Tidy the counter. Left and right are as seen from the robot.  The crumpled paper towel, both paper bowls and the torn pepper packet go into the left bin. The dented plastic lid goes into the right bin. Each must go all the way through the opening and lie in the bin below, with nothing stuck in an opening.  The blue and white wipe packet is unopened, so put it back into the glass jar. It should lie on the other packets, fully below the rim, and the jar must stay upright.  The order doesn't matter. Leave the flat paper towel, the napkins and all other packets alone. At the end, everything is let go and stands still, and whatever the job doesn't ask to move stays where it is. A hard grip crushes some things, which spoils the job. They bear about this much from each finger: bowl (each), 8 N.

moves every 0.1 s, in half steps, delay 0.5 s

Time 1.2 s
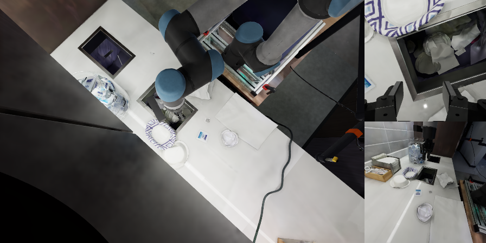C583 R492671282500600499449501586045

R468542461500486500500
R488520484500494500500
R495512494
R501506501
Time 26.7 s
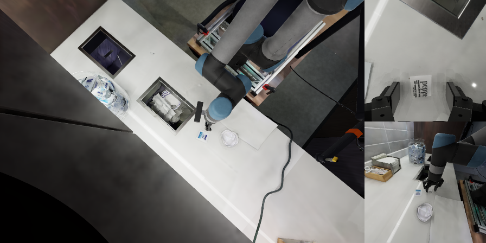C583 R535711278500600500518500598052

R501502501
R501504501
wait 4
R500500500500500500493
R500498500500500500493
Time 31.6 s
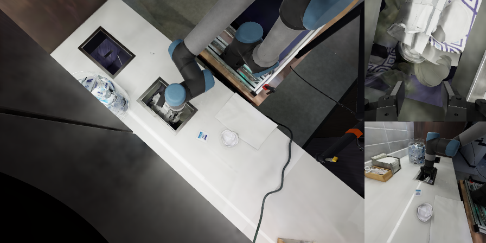C583 R495708291501600500542499591042

R597496398
R595504402
R590512406
R565542432
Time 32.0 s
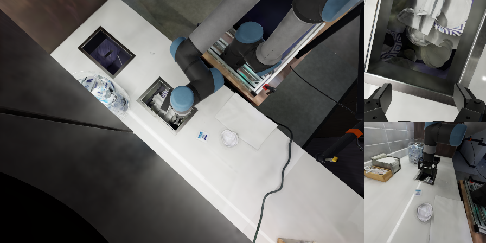C583 R501697284501600501542499591069

R541566456
R515566481
R506548492
R501530499
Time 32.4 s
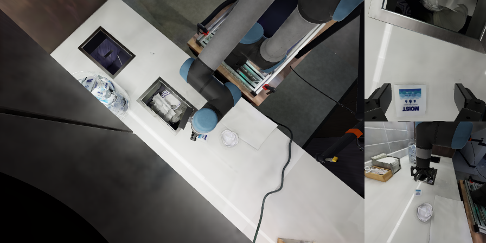C583 R521697264501600500541499591070

R503526500
R501516499
R501508499
hold
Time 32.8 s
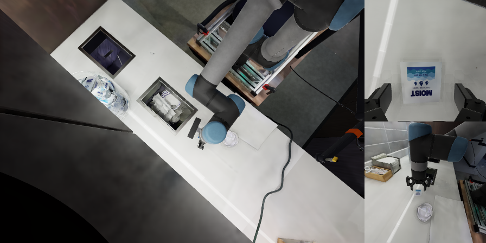C583 R528707256500600500541500591070

hold
hold
R501502499500500500460
R500504500500500500460
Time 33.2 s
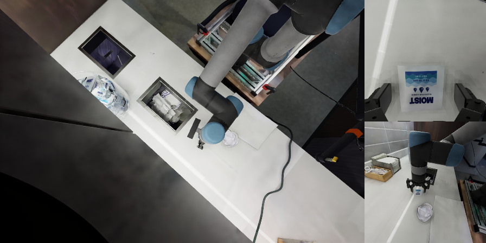C583 R528711256500600500541500591070

R500504500500500500460
R500502500500500500460
R501500501500500500460
R500500500500500500460
R500500500500500500460
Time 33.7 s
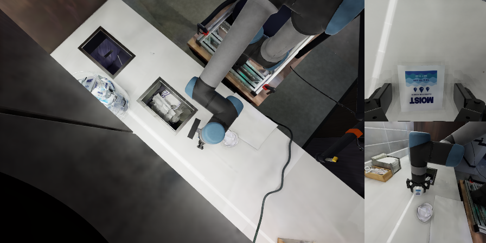C583 R528712256500600500542500591069

R500500500
hold
hold
R500480500
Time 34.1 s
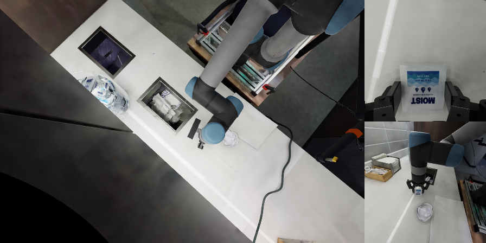C583 R529712256501600500541500591048

R500462500
R481420509501496504490
R462392518502492506490
R424384538503486513490
R401398551506482516490
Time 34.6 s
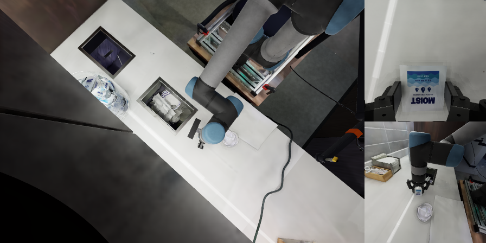C583 R529711256501600500541500591048

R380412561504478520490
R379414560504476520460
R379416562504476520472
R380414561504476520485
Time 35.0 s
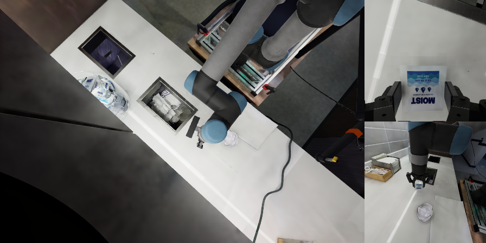C583 R525698258498600502538499592048

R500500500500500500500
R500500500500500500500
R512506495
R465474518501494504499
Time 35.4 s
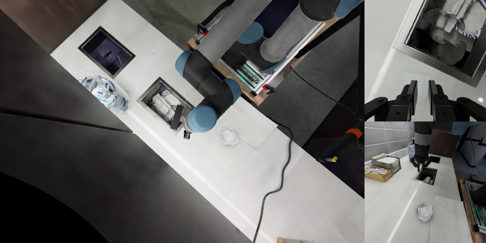C583 R504682269487599504525499597008

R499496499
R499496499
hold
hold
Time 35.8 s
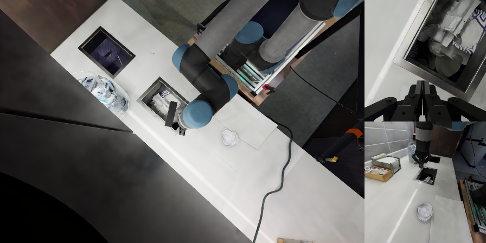C583 R498679272483599505521499598001

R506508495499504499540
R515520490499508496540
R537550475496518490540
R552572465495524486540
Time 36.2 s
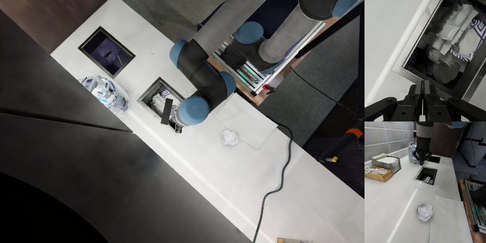C583 R496677273483598505520499598001

R568596453494532481540
R572604449493534480528
R560610460493528483515
R544608471494520487500
